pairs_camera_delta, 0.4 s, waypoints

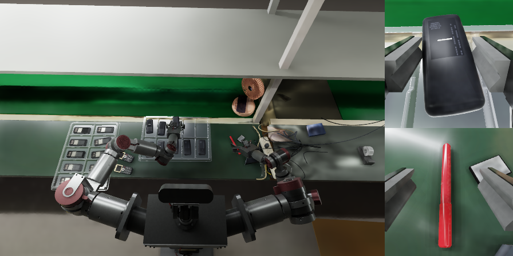R 287 99 1413, -27 -21 94, 92 -32 20, 61. L -108 -36 1480, 2 -42 91, 100 4 0, 49. Camera 1319, 2 -50 -87

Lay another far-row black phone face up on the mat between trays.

R: position x=+0 y=+0 z=+0 rotation rx=+0.0 ry=+0.0 rz=+0.0 grip=+1 | L: position x=-176 y=-55 z=+4 rotation rx=+0.1 ry=-15.6 rz=-15.7 grip=-6
